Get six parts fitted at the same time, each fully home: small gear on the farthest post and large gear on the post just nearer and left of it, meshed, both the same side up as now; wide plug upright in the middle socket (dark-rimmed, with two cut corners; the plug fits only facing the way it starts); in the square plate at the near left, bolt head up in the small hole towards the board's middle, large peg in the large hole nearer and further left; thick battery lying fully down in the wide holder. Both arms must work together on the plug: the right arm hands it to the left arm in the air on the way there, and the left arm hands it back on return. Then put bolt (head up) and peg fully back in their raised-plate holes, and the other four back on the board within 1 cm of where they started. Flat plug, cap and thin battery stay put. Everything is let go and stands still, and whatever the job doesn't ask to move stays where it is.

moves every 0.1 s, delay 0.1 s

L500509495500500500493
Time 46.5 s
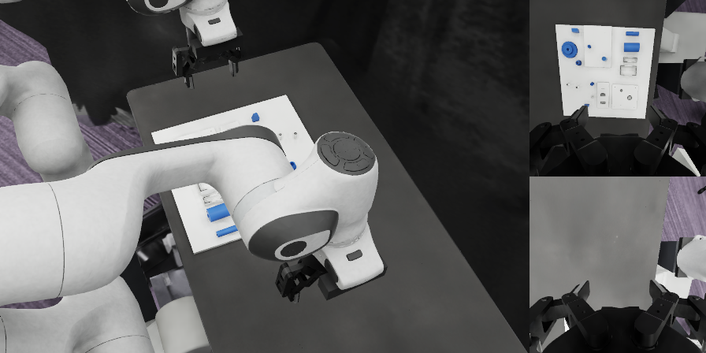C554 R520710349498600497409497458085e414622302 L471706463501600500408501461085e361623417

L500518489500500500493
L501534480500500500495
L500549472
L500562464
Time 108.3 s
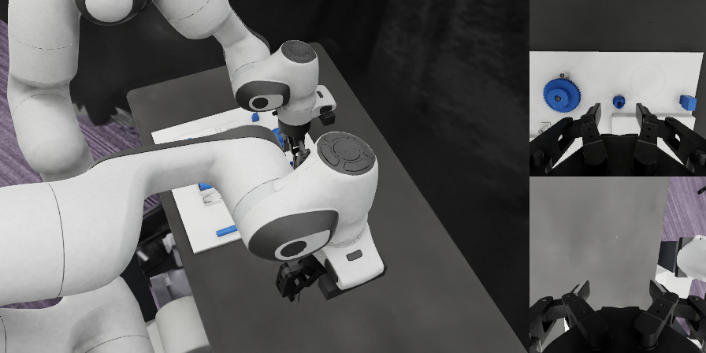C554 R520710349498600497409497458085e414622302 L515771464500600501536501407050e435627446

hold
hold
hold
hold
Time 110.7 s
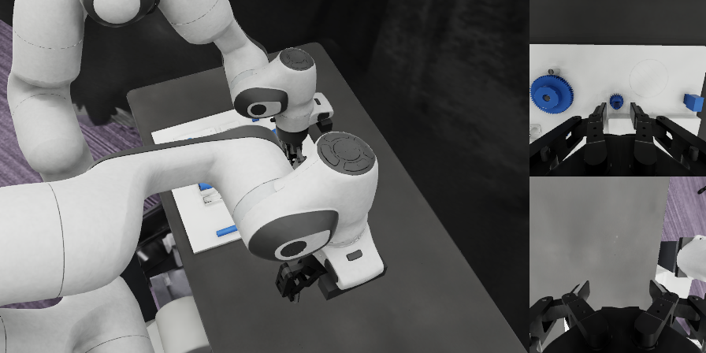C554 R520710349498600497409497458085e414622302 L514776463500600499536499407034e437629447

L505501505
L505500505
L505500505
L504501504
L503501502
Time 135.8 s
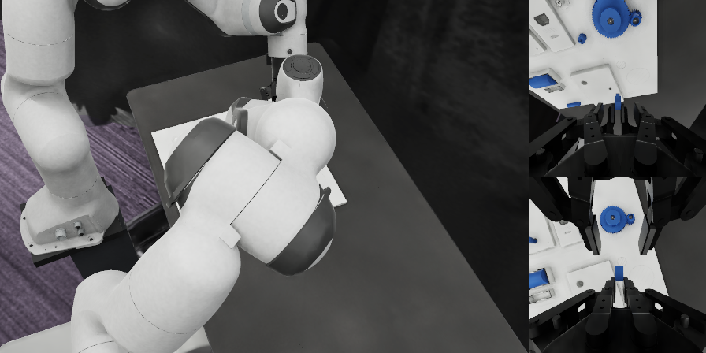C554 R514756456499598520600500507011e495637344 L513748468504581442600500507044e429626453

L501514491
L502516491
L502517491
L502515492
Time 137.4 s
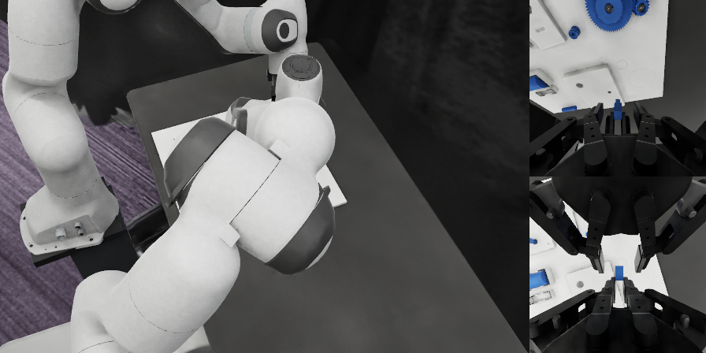C554 R514756457499598520600500507011e494637344 L513756463504581442600501507044e432627452

hold
hold
hold
hold
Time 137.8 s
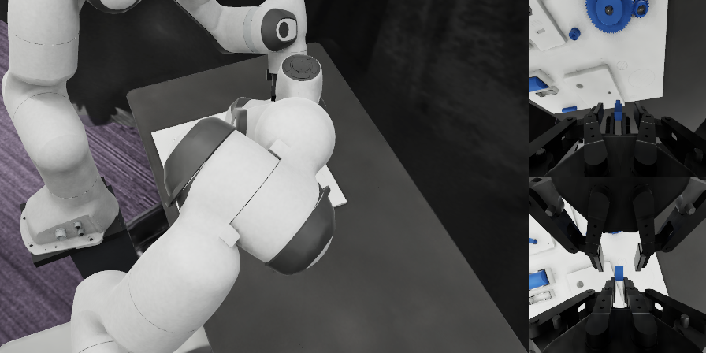C554 R514756457499598520600500507011e494637344 L513756463504581442600500507044e432627453

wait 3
L500499500499500500460
L500499500499500500460
L499499500499500500460
L499499500499500500468
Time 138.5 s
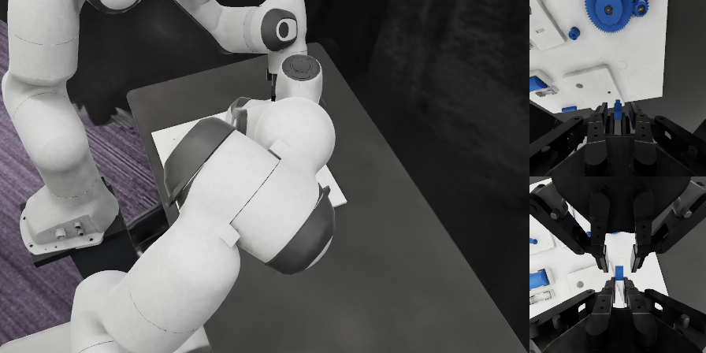C554 R514756457499598520600500507011e494637344 L513756463504581442600500508027e432627453

L499499500499501500477
L499499499499501500486
L500499499500501500489
L500499499500500500489
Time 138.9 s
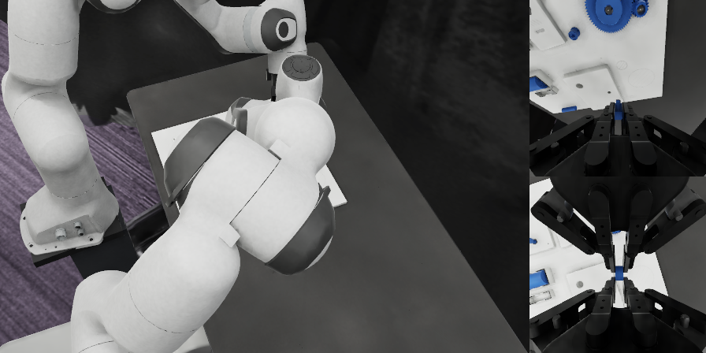C554 R514756457499598520600500507011e494637344 L513756463504581441600500507011e432627453

R500500500500499501529 L500499499500500500489
R500500500500499501529
R500500500500499501528
R500500500500499501520
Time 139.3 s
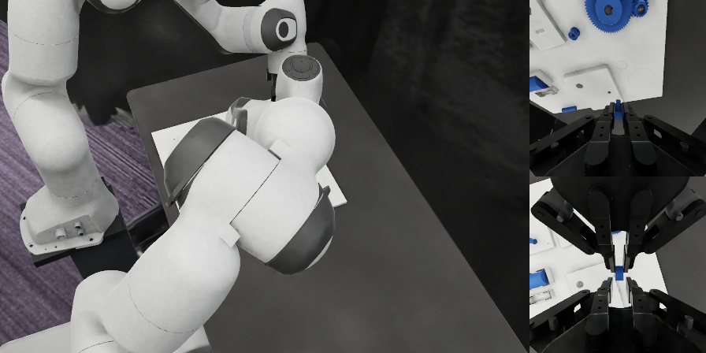C554 R514756457499598520600500507025e494637344 L513756463504581441600500507011e432627453

R501491494500499501511
R501483488
R505476471
R509471454
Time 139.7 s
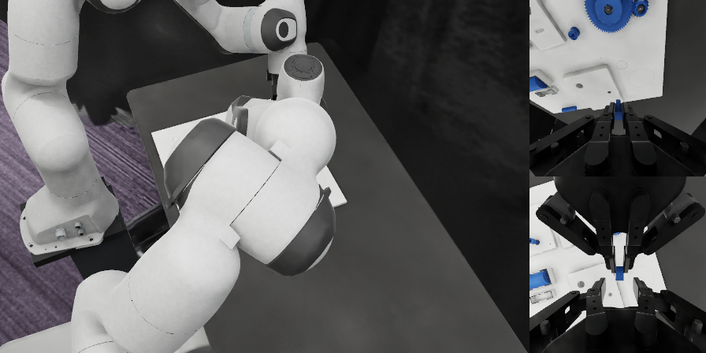C554 R514755456497598522600501508040e494636343 L513756463504581441600500507011e432627453

R511475443 L496500503500505501490
R511481438498500498500 L492501505500509501490
R507488447498500497500 L485502512502517502490
R503492459498500497500 L480505519503524503490
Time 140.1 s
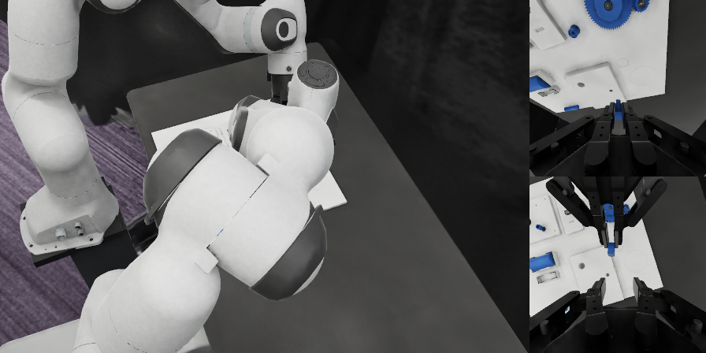C554 R518748444496597522600502507040e490630333 L512755462502580440600500503011e432628453

R500495474 L475507527504531504490
R497497485 L473510531505536505490
R497497492 L471512533505539506490
R498497495 L471513533505540506490
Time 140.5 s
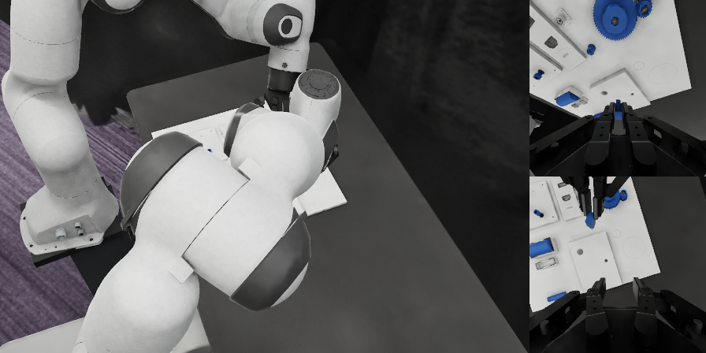C554 R519747437498598521600501507040e486626329 L504755467482582445596502472011e433629454

R499497496 L472513533505541506490
R500498496 L473512533505541506490
R500498496 L473511533505541506490
R500499497 L473510533506541506490
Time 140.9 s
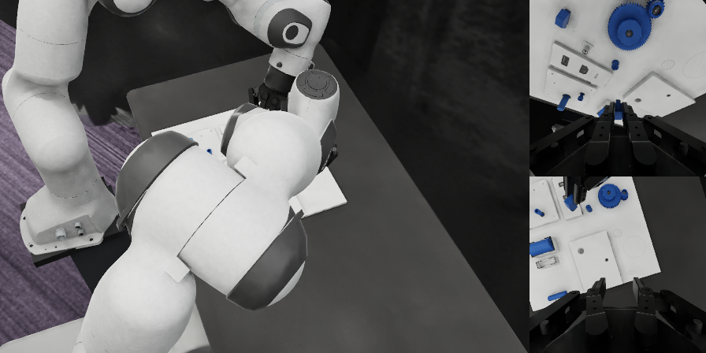C554 R518747436498598521600500507040e485626329 L494758475459582460577507437011e436631455

R500499498 L474511531506539505490
L475512529505536505490
L480517523504528504490
L485522519504521502490
